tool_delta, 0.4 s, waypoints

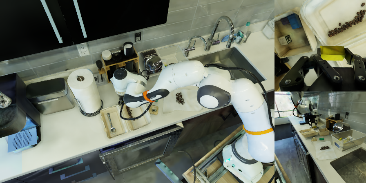R -93 1079 658, -2 99 16, -21 15 -97, 60. Camera 1188, 0 83 56, 100 0 0

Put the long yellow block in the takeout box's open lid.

R483604491500486468460
